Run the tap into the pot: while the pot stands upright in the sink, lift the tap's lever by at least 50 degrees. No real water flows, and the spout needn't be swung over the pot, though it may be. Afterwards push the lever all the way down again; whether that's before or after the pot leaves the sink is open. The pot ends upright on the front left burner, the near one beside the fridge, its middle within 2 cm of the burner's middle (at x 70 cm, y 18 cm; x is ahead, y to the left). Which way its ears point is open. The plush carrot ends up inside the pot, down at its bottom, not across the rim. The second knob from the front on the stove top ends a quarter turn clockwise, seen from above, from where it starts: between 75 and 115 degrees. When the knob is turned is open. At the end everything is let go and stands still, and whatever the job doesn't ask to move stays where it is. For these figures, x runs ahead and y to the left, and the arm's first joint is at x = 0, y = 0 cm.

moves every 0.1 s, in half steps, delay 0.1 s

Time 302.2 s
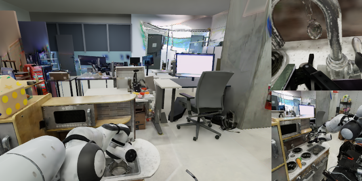C516 R470667473472542586596515524071e451579328

R505530446e496430521
R505530449493500501500e495434520
R502530455490502502500
R495526465490500502500
R487512476494500503500e493466510
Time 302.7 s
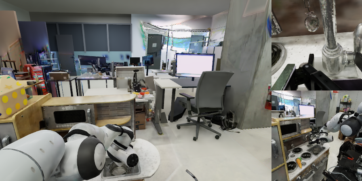C516 R472671468472542586596514524071e451575330

R486498486
R487480499
R487468507
R489464509
R489464509
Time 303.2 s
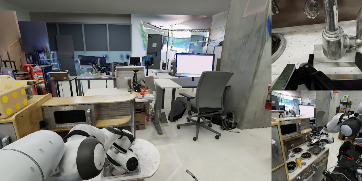C516 R471675466472544585596515524071e451574330

R493468507
R497478503
R500490497
R500502494
R500508494
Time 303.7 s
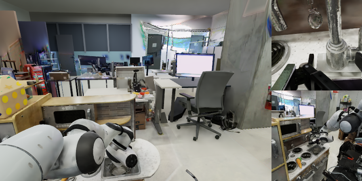C516 R470670467471542586596516524071e450570331

R500508497
R501504501
hold
R501500504
R501500504
R501500504
R501500504
R501500504
R503498503e501502499
R507490499e500486503
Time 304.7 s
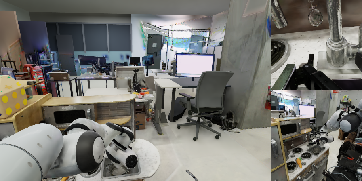C516 R470671466471543586596516524071e450569331

R511478491e499462507
R515462481500500497500e497432511
R518444467e497396514
R518428450e493360513
R513414432496500499500e492334509
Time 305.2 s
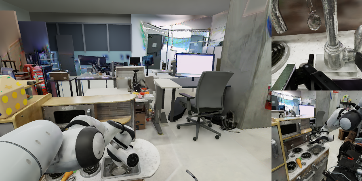C516 R473666466471542586596514525071e451562332

R505406412e489316500
R495400394e486306489
R479402379e481306476
R467406370496500504500e480312466
R459412368496500504500e480326458
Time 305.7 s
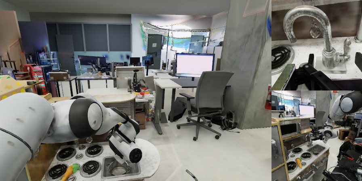C516 R476651455472542586596513525071e450539332

R456422373e483346455
R458434389e484372456
R464450411499500504500e488402463
R471466435e491432472
R478478456
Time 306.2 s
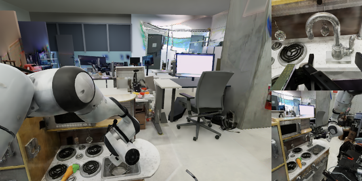C516 R471641440471543586596515525071e448521327

R483486469
R486490478
R487492482
R488492483
R489492486
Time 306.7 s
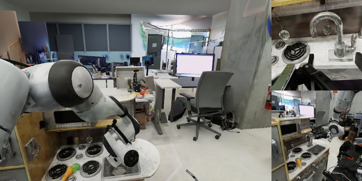C516 R470640438471543586596516525071e448518326

R493492490
R497494494
hold
hold
hold
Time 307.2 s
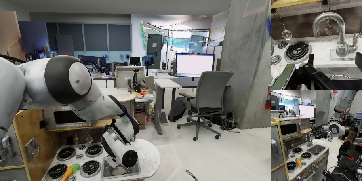C516 R469639436471543586596516525071e447516325

R500504503
R500504503
R500504503
R503504503
R503504503
R503504503
R503504503
R500504503e501504501
R489506503500494497500e500504503
R475508503497488494500e497506503
R456512502497478492500e493506504
R436516499496468487500e490508504
R419520497494458483500e486508506
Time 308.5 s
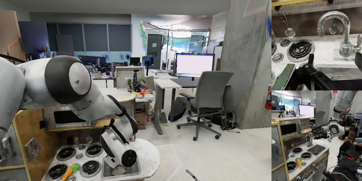C516 R464640436466544583594513531071e447516325

R405522494493450479500e482510507
R394526491493444476500e477512509
R388530486493438470500e475514509
R387534481494434466500e473516510
R387538476495430465500e470518510
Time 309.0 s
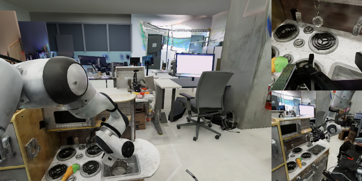C516 R444642433446551567579502562071e444516325

R392542470497426460500e470520510
R396546466498422459500e469520512
R405546463499420455500e468520510
R413546463504418453500e465522510
R423546464505416452500e463522509
